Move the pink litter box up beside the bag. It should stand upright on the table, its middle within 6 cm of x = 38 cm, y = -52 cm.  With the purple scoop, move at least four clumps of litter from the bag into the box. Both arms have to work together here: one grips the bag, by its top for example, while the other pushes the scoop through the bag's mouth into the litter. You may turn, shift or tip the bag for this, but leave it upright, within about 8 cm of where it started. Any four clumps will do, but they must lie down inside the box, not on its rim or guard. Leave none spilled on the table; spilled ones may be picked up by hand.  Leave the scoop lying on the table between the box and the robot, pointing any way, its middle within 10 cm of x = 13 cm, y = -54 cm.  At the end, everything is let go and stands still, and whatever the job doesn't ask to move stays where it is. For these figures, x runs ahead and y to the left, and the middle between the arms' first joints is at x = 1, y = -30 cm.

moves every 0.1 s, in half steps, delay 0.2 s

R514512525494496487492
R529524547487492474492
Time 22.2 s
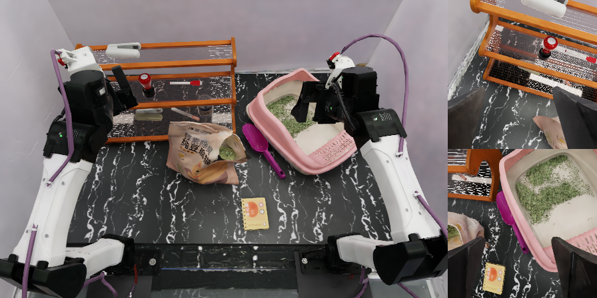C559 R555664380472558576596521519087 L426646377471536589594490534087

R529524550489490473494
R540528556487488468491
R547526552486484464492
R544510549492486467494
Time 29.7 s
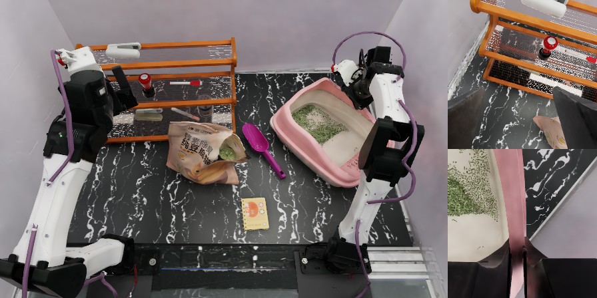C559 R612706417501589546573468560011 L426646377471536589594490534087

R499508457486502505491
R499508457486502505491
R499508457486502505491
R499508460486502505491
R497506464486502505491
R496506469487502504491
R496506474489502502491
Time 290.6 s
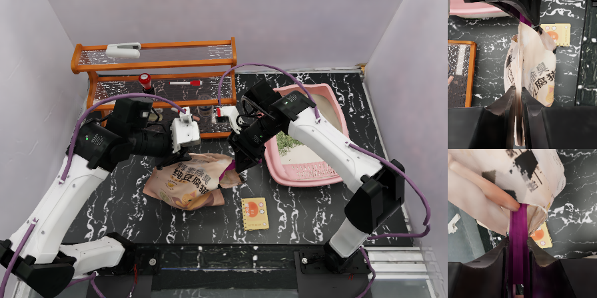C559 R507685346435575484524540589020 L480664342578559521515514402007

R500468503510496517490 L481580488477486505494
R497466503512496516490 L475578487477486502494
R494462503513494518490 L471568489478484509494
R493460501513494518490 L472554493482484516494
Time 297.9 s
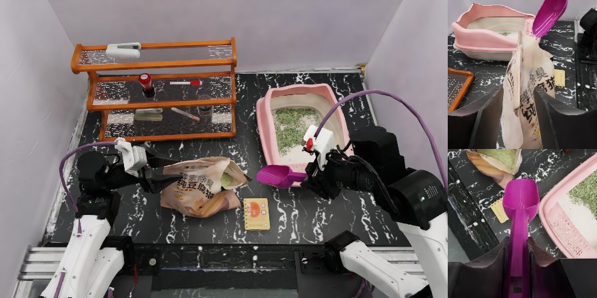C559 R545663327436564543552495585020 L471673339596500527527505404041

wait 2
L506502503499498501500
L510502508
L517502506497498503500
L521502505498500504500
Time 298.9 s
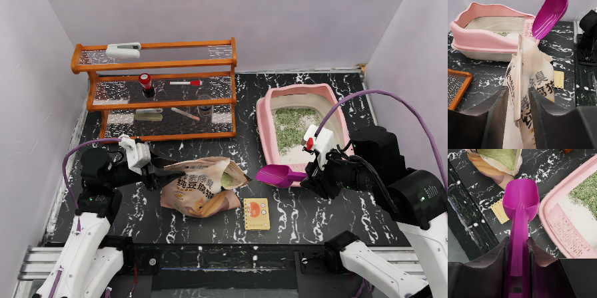C559 R544662327436563543552495585020 L473673340596502527527504404017

R501490499 L506446503533502500495
R503504494493500495490 L506430500541502501495
R503512492493500495490 L506424497541502503495
R505510490493500495490 L503420494542502508495
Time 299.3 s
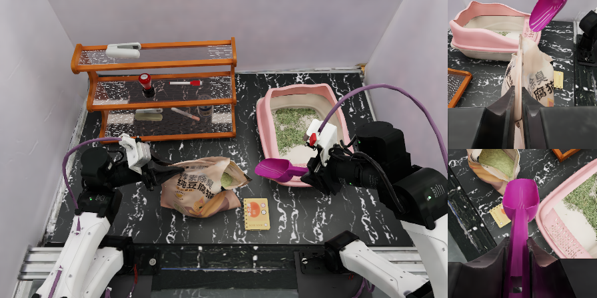C559 R544658328435561545552493585020 L473673340596502527527502404006

R505510493493500495490 L512402489544504519495
R505510493493500495490 L522380485550508528495
R503508494494500497490 L515376487551512529495
R502504496 L499382490551516527495
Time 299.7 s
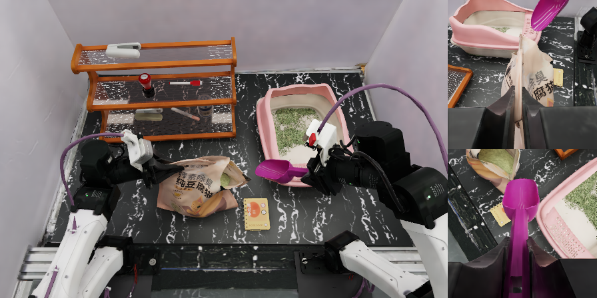C559 R544658328435562544552494585020 L474670340596509527527503404006

L482400498550512522495
L474410502552512518495
L480416505553512514495
L486418505555514513495
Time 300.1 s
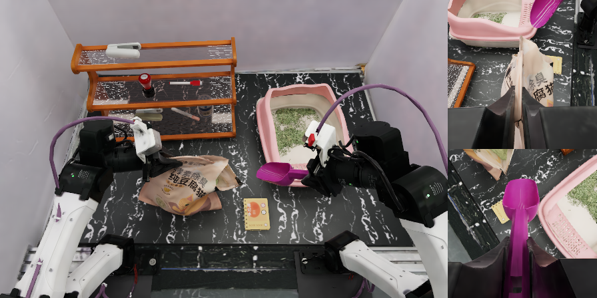C559 R544659327436563543552495585020 L473664339593526525524507403006

L501434501546514509495
L508452500537512505495
L513468499528510504495
L516482499521508505495
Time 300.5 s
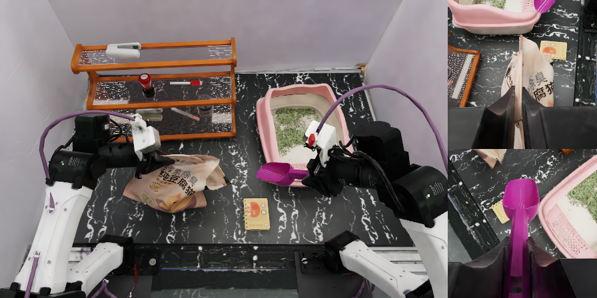C559 R544659327436563543552495585020 L469663340590535525523512403006

L516496497515506508495
L513506496510504508495
L510514496507502507495
L506522497501502507495
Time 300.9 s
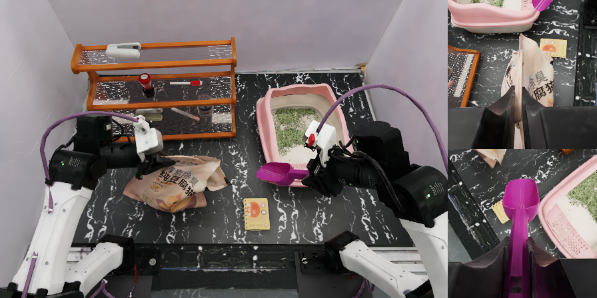C559 R544659327436563543552495585020 L470663339589537525521513403006

L506528497498502507495
L503532497495502507495
L503538494494502508495
L503538494494502508495
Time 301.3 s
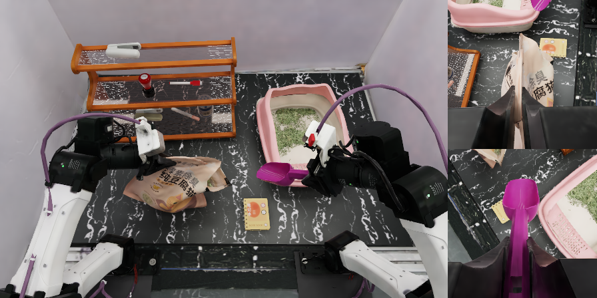C559 R544659327436563543552495585020 L470663338589538525521514403006

L503540492494502508495
L503536494495502507495
L503532494497504506495
L504534496495504507495
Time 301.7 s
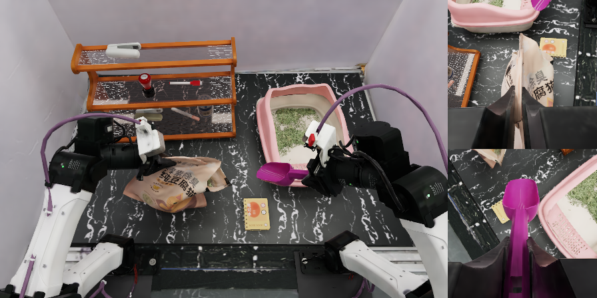C559 R544659327436563543552495585020 L470663338589538525521514403006

L504532496495504507495
L503532494497504506495
L503530494497504506495
L503530494497504506495
L503532494497504506495
L503530494497504506495
L503530494497504506495
R486514502498492513490 L503532494497504506495
R471528504497482527490 L503530494497504506495
R460538507497474538490 L503532494497504506495
R453538505501464545490 L503532494497504506495
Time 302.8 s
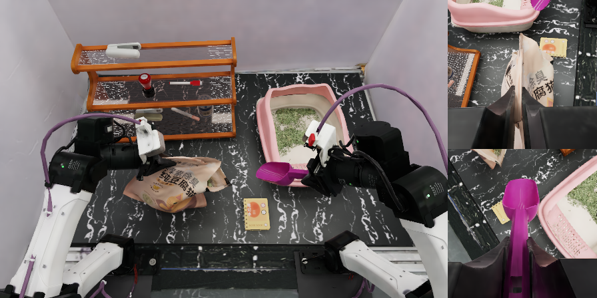C559 R544659328435562543552496585020 L470663338589538525521514403006

R450524505503462545490 L505530493497504506495
R455516503508464541490 L505530493497504506495
R460510501507468534490 L503532494497504506495
R471504494507474526490 L503532494497504506495
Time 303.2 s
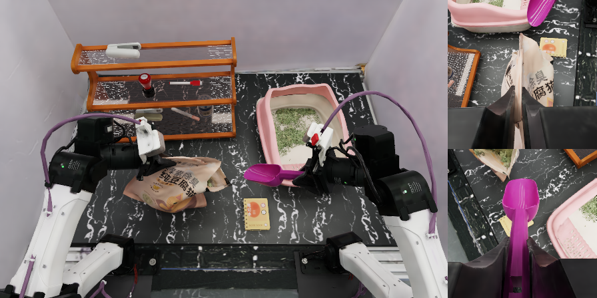C559 R540667331422552536546508588020 L470663338589538525521514403006

R475504493506478522490 L503530494497504506495
R479506492503480519490 L504530496497504506495
R480514493499480517490 L504530496497504506495
R482516495498482515490 L504530496497504506495
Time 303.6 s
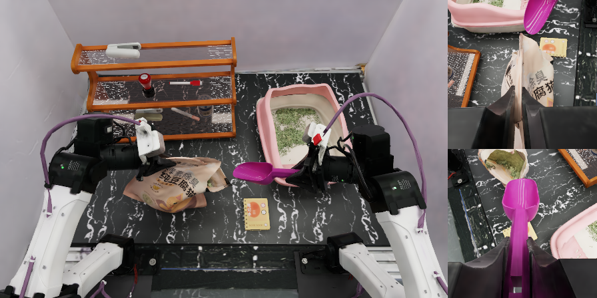C559 R537668332414542530537510592020 L470663338589538525521515403006

R482520495498482515490 L504530496497504506495
R485520495496484514490 L504530496497504506495
R488516492497488511490 L504530496497504506495
R492510491497490508490 L503530497497504506495
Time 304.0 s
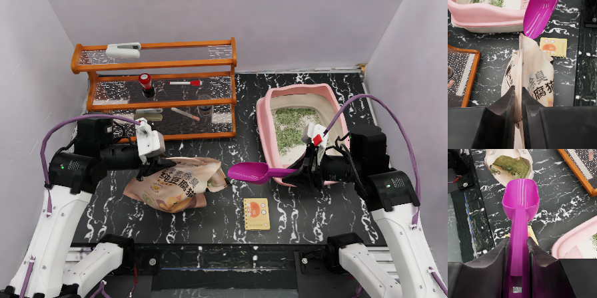C559 R535669333411536526532511594020 L470663338589538525521515403006

R495508488495492507490 L503530497497504506495
R495510486493492507490 L503530497497504506495
R496512487491492505490 L504530496497504506495
R496512487493494504490 L504530496497504506495
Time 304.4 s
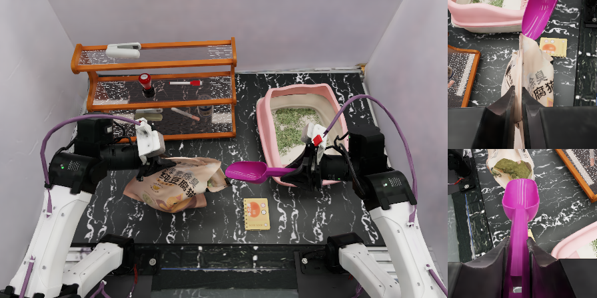C559 R534669334409534525530510595020 L470663338589538525521515403006

R498508491496496501490 L503530497497504506495
R499506493 L503530497497502506495
R500502497 L503530497497504506495
L503530497497504506495
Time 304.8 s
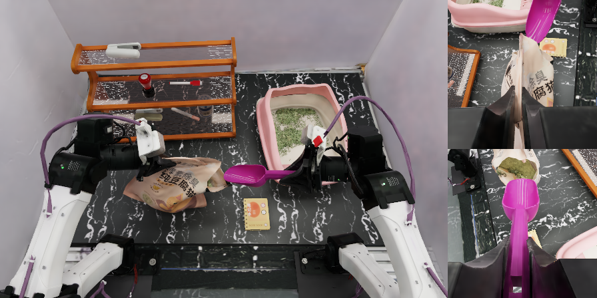C559 R533671333408533522527513595020 L470663338589538525521515403006

L503532497495502507495
L503530497495502507495
L503530497495504507495
L503530497495504507495
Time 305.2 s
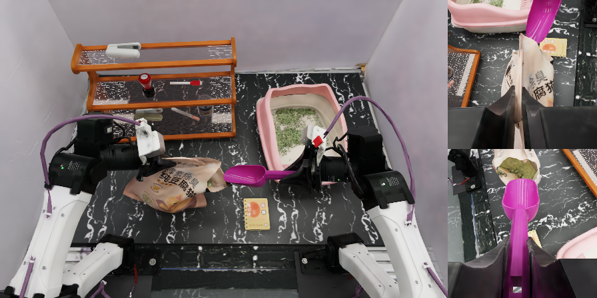C559 R533671332408533521527513595020 L470663338589538525521515403006

L503530497495502507495
L503530497495502507495
L503530497495502507495
R500498500495504486490 L503530497496504504495
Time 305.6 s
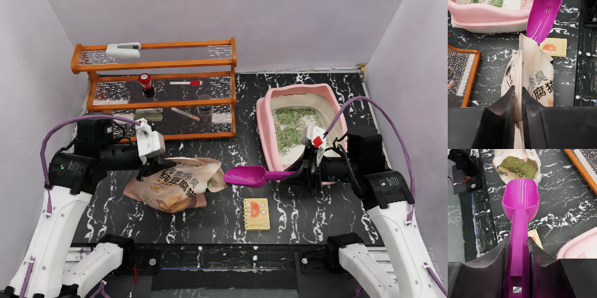C559 R533671332408533521527514595020 L470663338589538525521515403006

R499496501489506473490 L503530497496504504495
R494486505488508463490 L503530497494502505495
R491482511491508460490 L503530497494502505495
R490486512492512459490 L503530497494502505495
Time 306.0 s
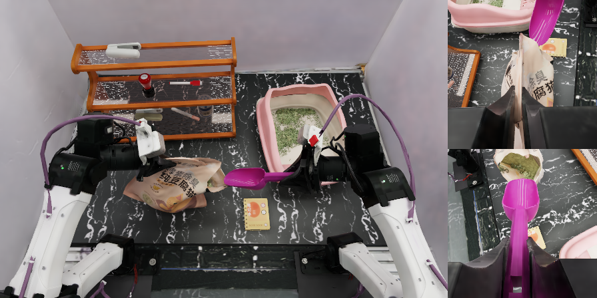C559 R532670331410539519527516595020 L470663338589538525521515403006

R487490512491514460490 L503530497494502505495
R478490515490514463490 L503530497494502505495
R474490519492514464490 L503530497495502507495
R471490521492514467490 L503530497494502505495
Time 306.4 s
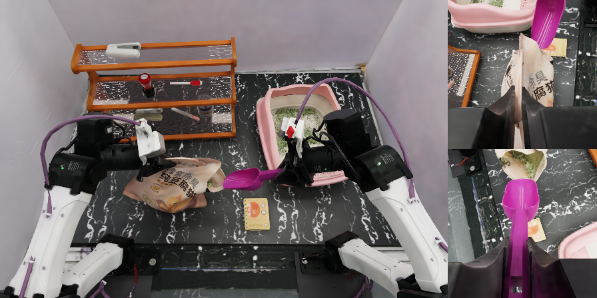C559 R528667332418555515527515595020 L470663338589538525521515403006

R473490521494516470490 L503530497494502505495
R481488517497516476490 L503530497494502505495
R485488513499514482490 L503532497494502505495
R490490512499512484490 L503530497494502505495
